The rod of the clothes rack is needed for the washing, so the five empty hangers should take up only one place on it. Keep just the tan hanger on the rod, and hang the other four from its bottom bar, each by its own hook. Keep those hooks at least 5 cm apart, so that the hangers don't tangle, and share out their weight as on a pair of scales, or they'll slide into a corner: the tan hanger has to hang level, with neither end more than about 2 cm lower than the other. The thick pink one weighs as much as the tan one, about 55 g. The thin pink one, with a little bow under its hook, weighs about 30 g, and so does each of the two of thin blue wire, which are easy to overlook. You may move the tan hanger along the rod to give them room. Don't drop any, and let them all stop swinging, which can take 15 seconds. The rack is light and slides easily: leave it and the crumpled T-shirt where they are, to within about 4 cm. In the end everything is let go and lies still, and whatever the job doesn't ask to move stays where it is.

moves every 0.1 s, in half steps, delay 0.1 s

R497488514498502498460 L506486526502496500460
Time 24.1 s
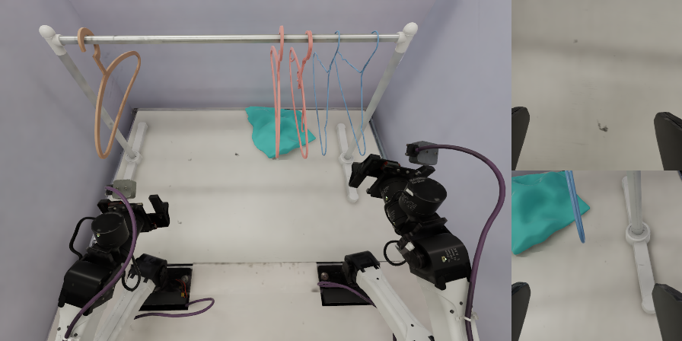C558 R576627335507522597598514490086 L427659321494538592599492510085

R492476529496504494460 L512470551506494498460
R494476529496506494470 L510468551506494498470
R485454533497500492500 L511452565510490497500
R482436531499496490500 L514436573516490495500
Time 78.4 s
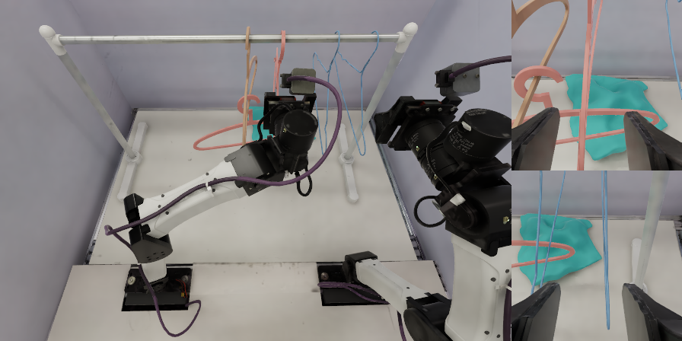C558 R571590343495515599600501505043 L518601363497501600600500503044

R512518519494502496500 L506524520498500504500
R508516519 L503518518
R502518522494498496500 L501514516
R500516520496498496500 L499512514
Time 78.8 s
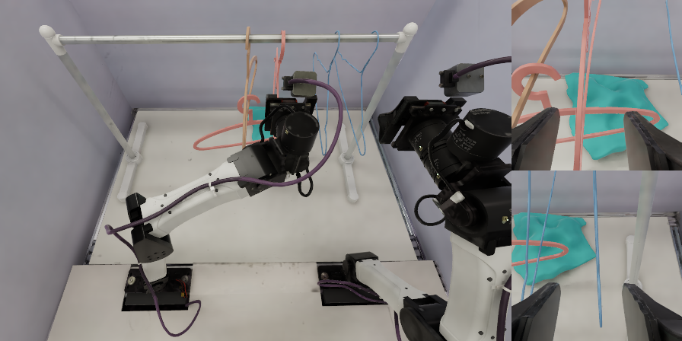C558 R573590343497515599600501503043 L519602364497501600600500503044

R500514520496498496500 L499512514
R500516520496498496500 L499512514
R498518522496498496500 L499510514
R500516522496498496500 L499508512
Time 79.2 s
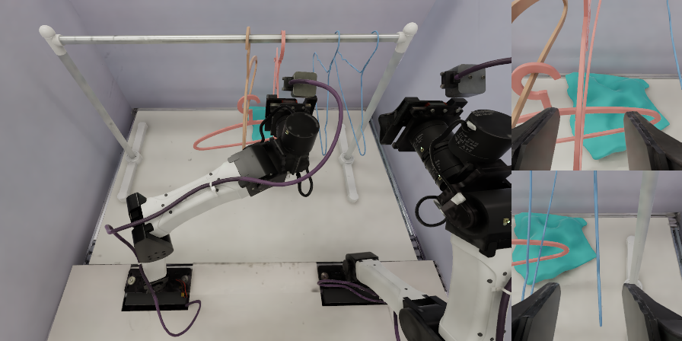C558 R573590343496515599600501504043 L519603364496501600600501504044

R498512520 L503506508
R499500514 L504504504
R499496508 L504504500
R500492500
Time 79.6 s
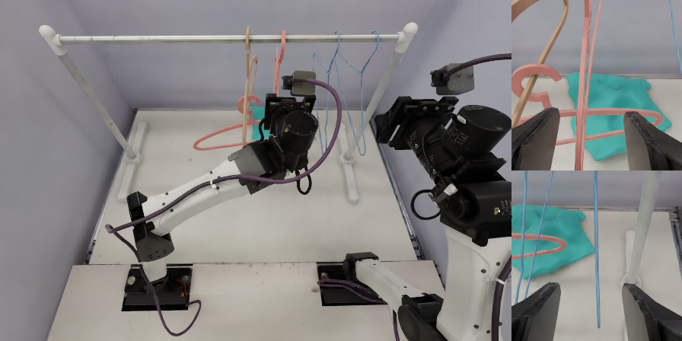C558 R573593346496519598600499505043 L519604366497501600600501503044

R500492496
R500496496
L498496498
L498496498
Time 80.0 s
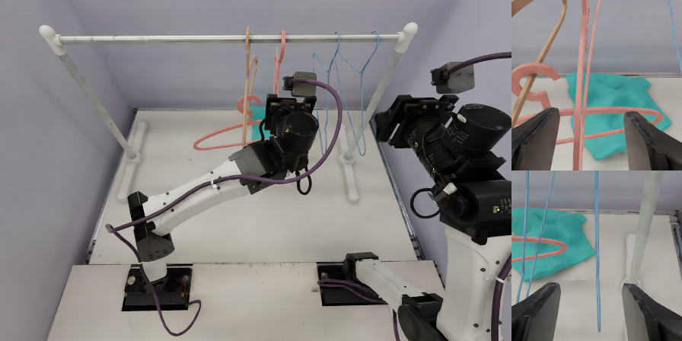C558 R573592346495517598600499505043 L519605366497502600600502503044

L498496498
L498496500
hold
L498496500
L492496499
L488496499502502500500
L482496499502504500500
L474490498502506498500
L469472494504506494500
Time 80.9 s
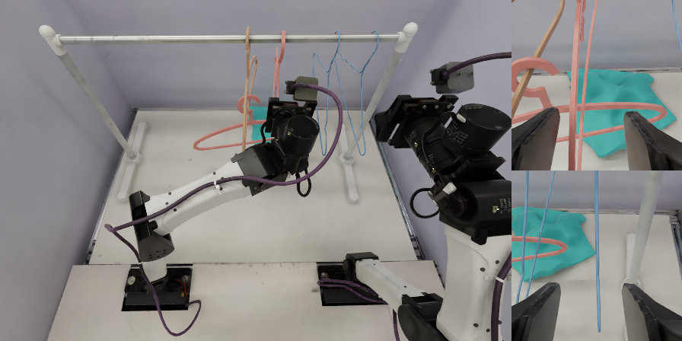C558 R573592346495518598600499505043 L520609366498503600600506502044

L469458492505504490500
L475456490505502490500
L483466491505502492500
L486474495504502494500
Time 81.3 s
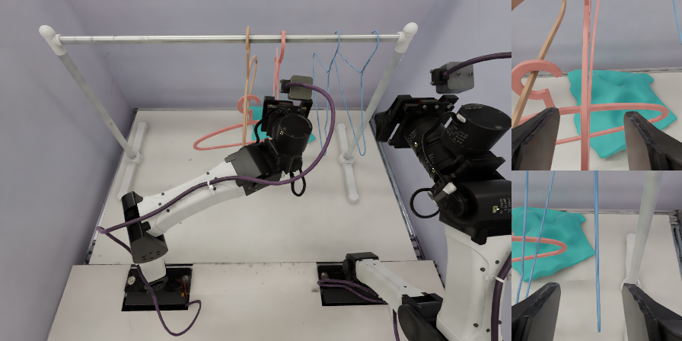C558 R573592346495518598600499505043 L518607366499502600600504500044

L486476495504502494500
L486476495502500494500
L488480495
L492490499
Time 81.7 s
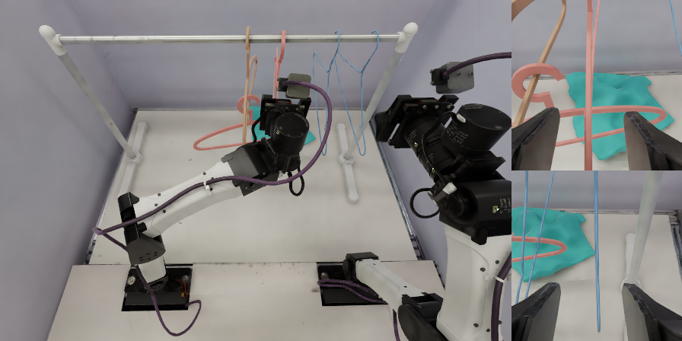C558 R573592346496518598600499505043 L516605366500501600600503500044

hold
hold
hold
hold
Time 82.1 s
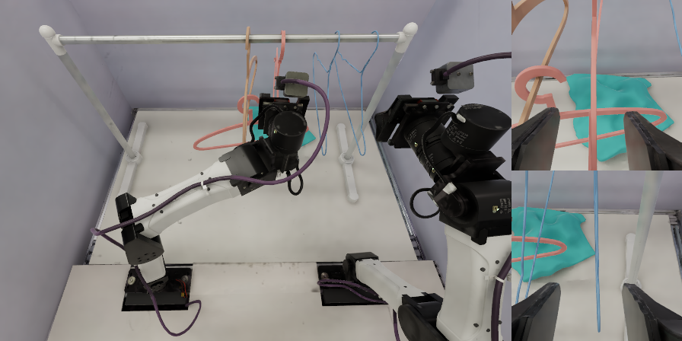C558 R573592346496518598600499505043 L516604366500501600600502500044

hold
hold
L502504500
hold
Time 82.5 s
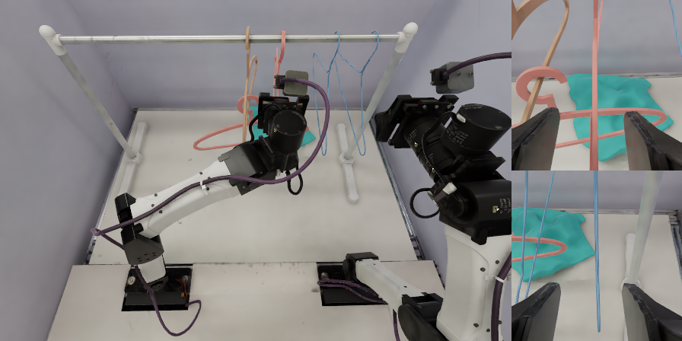C558 R573592346496518598600499505043 L516604365500501600600502500044

hold
hold
L505510514502502498500
L510518527504504498500
L509528539
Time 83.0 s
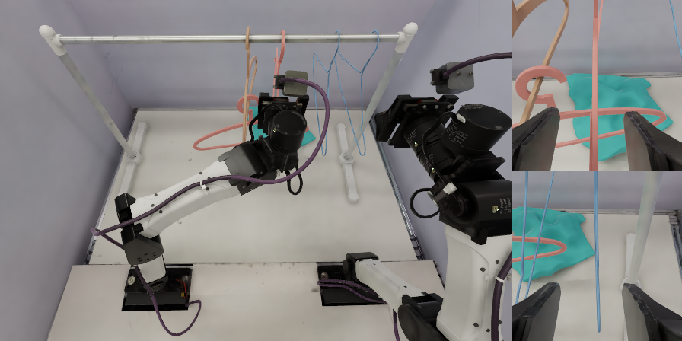C558 R573592346496518598600499505043 L515604366500501600600501500044

L512540547
L514548547500504502500
L514554545498502504500
L519548533498504506490
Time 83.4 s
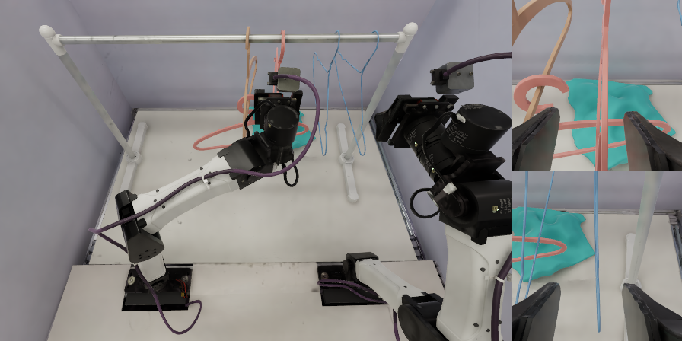C558 R573592346496518598600499505043 L513606372499500600600499501044

L524546522497504508490
L527540512496506506493
L525534508498506506500
L523532508498504506500
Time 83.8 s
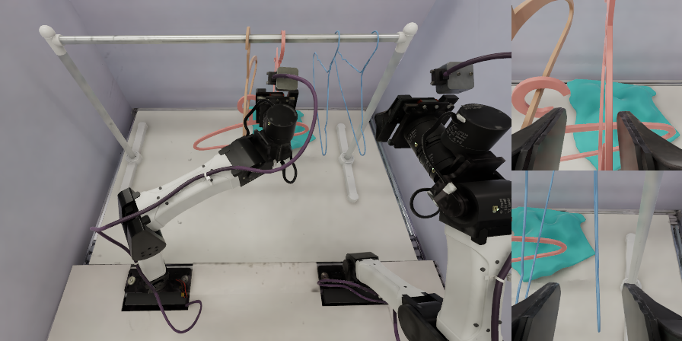C558 R573592346496518598600499505043 L513608374498500600600500502034

L523530508498504506500
L519528507498504506490
L514522505498502504490
L506510502498502502493
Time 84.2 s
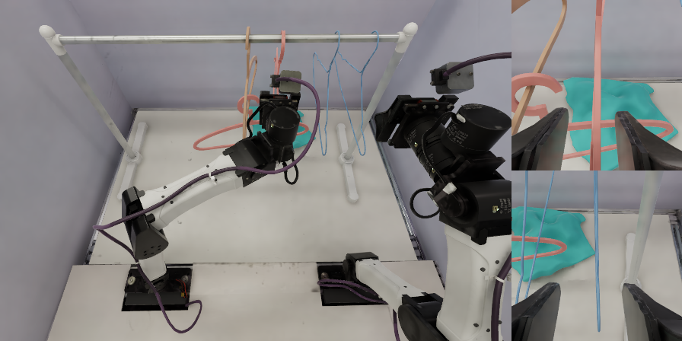C558 R573592346496518598600499505043 L515611375500501600600501500028

hold
L498492498
L498492498
L496498498500500502476
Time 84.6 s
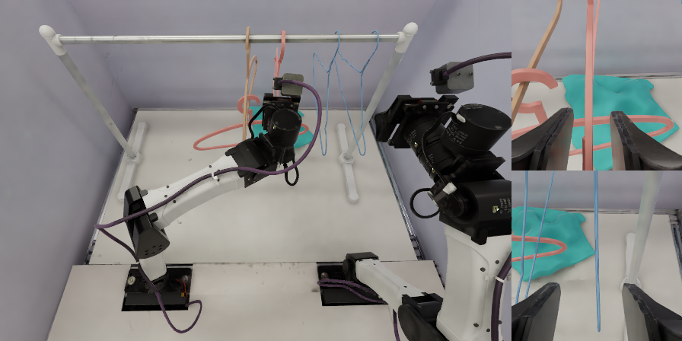C558 R573592346496518598600499505043 L516613376501501600600502499024

L494502498498498504476
L494488496498498504486
L494474496
L493462492
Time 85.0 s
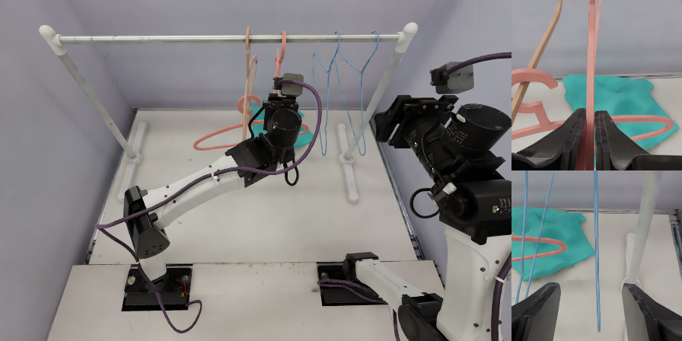C558 R573592346496518598600499505043 L516612376501502600600502499004

L491458489500496502500
L491466483
L492474477498496504497
L496478468498496504497
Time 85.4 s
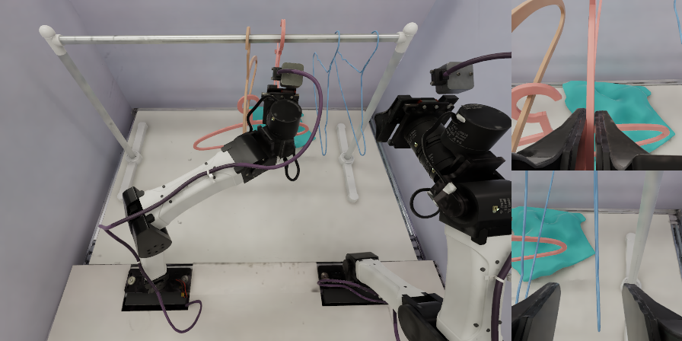C558 R573592346496518598600499505043 L515606375501501600600500499004

L497480462
L495482456500496502497
L491482457
L485480463502494498497
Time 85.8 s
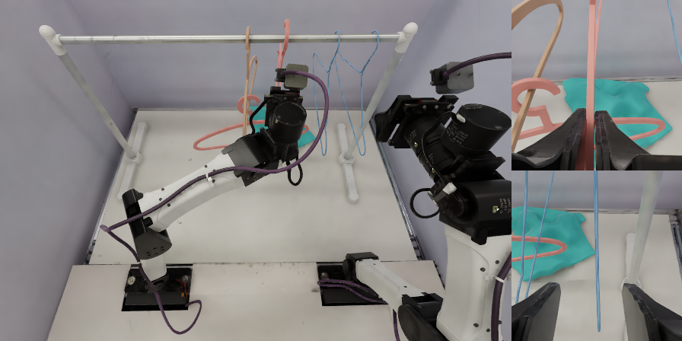C558 R573592346496518598600499505043 L517605371501501600600502499004

L481482465
L477482468502496498497
L477478466
L475472464
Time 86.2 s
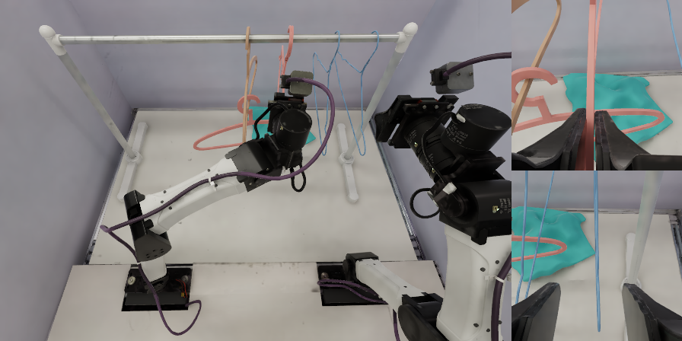C558 R573592346496518598600499505043 L519607368501502600600504499004

L475468464504498496497
L475468464504498496497
L476470472504496496497
L476470478504496494497
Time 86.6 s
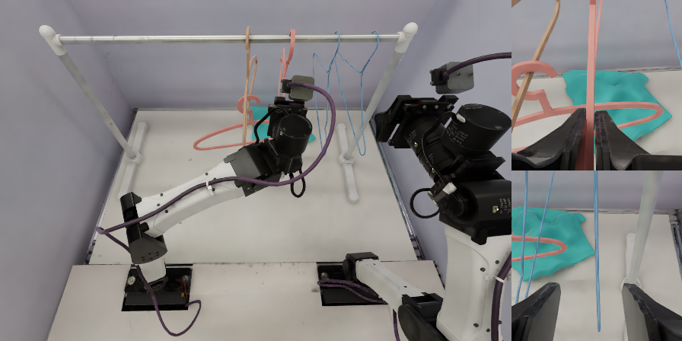C558 R573592346496518598600499505043 L519606365502502600600504498004

L477472482504496494497
L477472484504496494497
L477474484502496494497
L477472484504496494497
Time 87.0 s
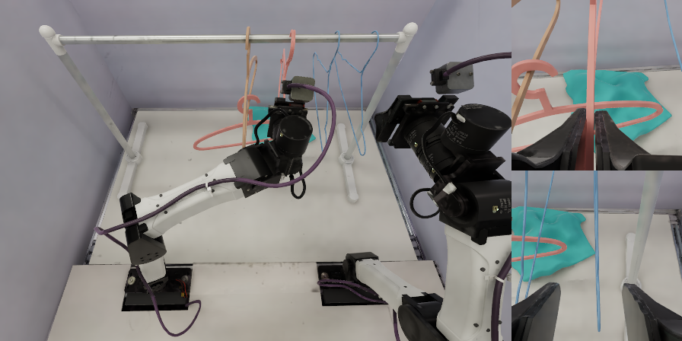C558 R573592346496518598600499505043 L518606364502502600600504498004

L479474486502496494497
L483482489
L492492497
hold
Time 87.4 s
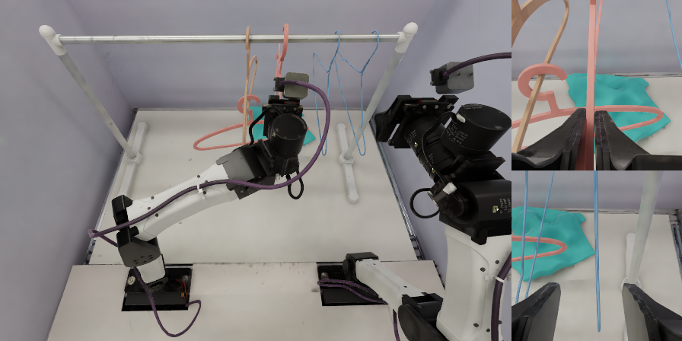C558 R573592346496518598600499505043 L515602362500500600600501500004

L506508502
L506506502
L506504502
L506504502
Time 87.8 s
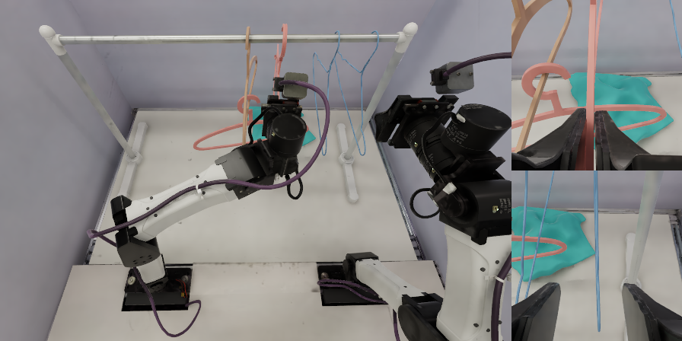C558 R573592346496518598600499505043 L515602362500501600600502500004

L506504504
L508506503
L508506503
L506506504
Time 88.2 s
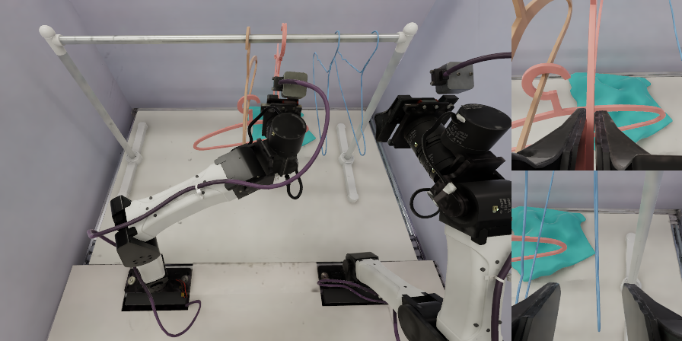C558 R573592346496518598600499505043 L515602362500501600600501500004

L506508504
L506510504
L504508502
L502504502
